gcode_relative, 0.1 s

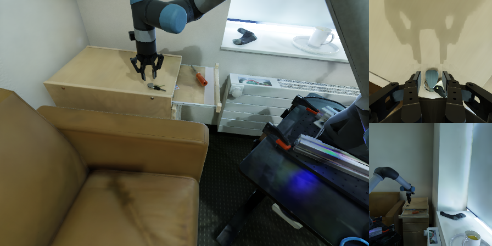R 698 248 45, 0 1 -100, -33 -94 -1, 35. Camera 121 629 469, 47 -51 -72, -69 -72 6

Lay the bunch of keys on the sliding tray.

G91 G1 X0.1 Y0.1 Z-1.0 A0.0 B0.0 C0.0 S34.9
